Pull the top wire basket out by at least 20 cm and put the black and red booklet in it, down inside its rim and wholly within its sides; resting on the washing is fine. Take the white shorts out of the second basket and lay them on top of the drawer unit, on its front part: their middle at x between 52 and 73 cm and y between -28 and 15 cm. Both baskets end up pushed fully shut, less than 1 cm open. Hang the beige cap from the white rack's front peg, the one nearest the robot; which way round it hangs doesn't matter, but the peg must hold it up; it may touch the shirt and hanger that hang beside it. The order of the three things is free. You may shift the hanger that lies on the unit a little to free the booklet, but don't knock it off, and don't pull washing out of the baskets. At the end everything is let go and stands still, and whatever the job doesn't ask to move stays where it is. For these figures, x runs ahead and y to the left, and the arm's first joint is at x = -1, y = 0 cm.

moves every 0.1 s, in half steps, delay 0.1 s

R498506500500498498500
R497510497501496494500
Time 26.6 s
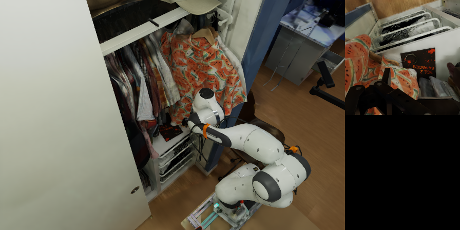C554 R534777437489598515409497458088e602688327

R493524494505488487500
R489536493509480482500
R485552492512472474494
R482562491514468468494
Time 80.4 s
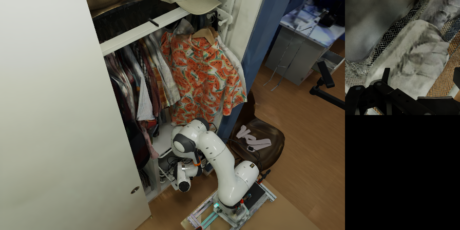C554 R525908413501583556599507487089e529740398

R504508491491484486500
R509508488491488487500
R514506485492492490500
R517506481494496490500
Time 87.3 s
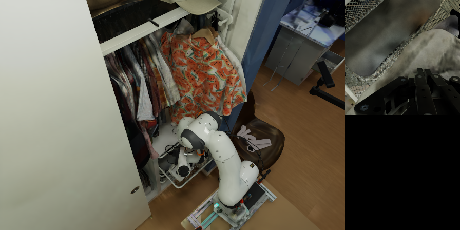C554 R525886425503585553600500494005e538719393

hold
R500506500
R500506500
R500506500
R500506500
R500506500
R500506500
R500506500
R500506500
R498494501
R496482501
R492450500503500503495
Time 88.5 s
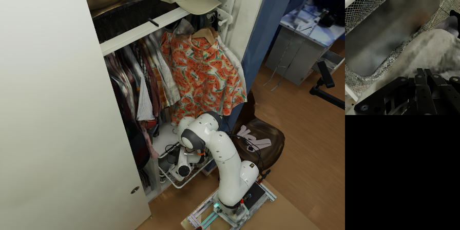C554 R525885425503585553600500494005e539717392

R487416501
R484372500506498508495
R482338498506498510495
R484316496508498510495
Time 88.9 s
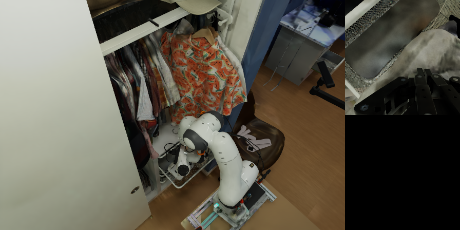C554 R523878425502584554600501494005e542712388

R493354494506500508495
R494354492506498510495
R494360492506500510495
R489352495506500510495
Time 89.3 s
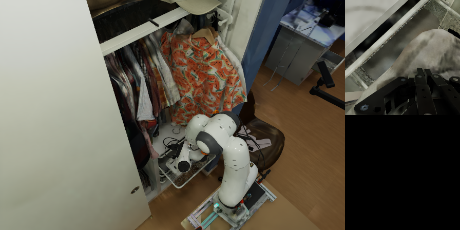C554 R520857426499582557600505494005e554697376

R474364512506498510495
R460380527507496512495
R449418547506498510495
R442456560504498509495
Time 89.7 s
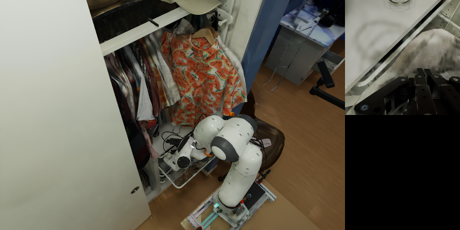C554 R516840428496580560599509495005e566689367

R444484561502498507495
R436500571
R430510578501498504495
R430516576
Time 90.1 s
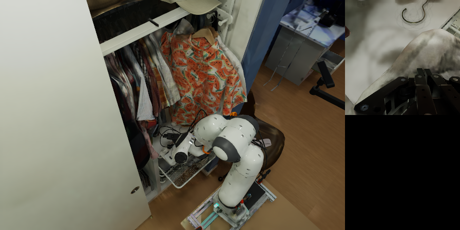C554 R509835435493578563599513495005e567689367

R427520579
R424520583499498504495
R432518578
R429518582499498506495
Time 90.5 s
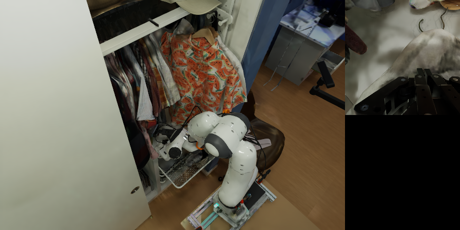C554 R501836444492576564599514495005e560693372

R428520583
R441518572499498504495
R455528557
R469542542
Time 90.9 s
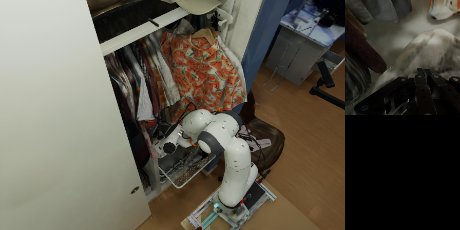C554 R492838453491575565599515495005e554698377

R481534528497498503540
R486524523497498503540
R487510521497498505540
R487502519499498506540
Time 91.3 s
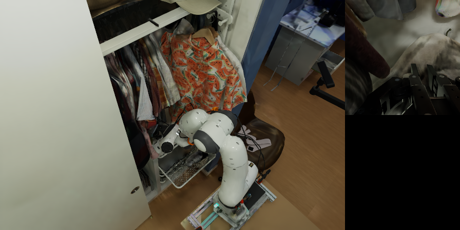C554 R490842455492576565599514495024e551701380

R489502518499498506530
R492502517499498506518
R493504513499498506506
R494506509
